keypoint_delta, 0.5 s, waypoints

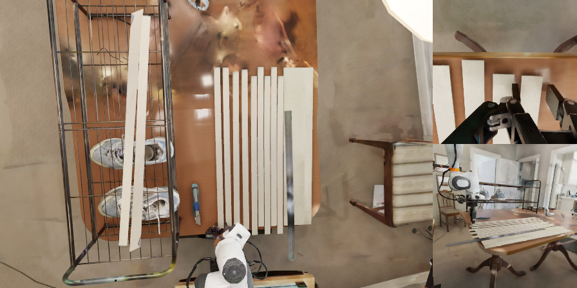R 123 1106 -434, 0 100 1, -100 0 -3, 37. Camera 1122, 9 99 -9, 100 -9 0

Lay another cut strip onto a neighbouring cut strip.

R612485469505499500496499499
